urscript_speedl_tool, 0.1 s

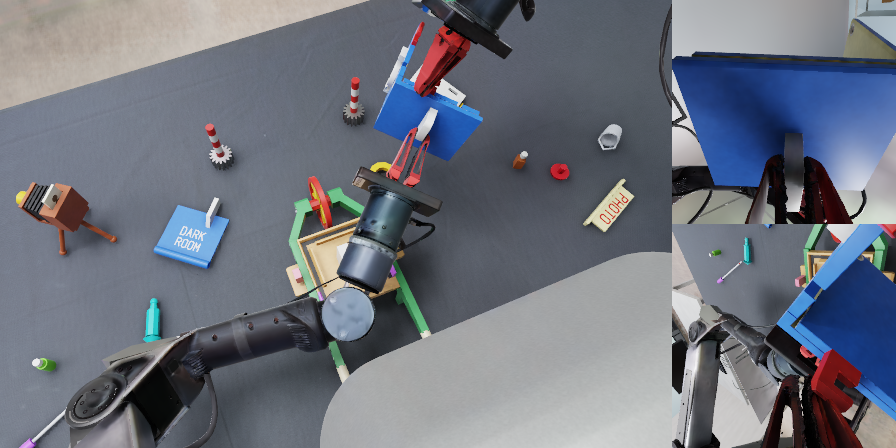R 105 428 364, -51 73 -44, 77 62 14, 0. L 104 505 341, 39 -22 90, -92 -19 35, 10. Camera 783, 0 91 41, 100 0 0

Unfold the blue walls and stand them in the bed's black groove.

speedl(in_tool([0.063, 0.040, -0.049, 0.01, 0.00, -0.04]), a=5) # right
rq_move(255) # right
speedl(in_tool([0.000, 0.000, 0.000, 0.00, 0.00, 0.00]), a=5) # left
rq_move(255) # left
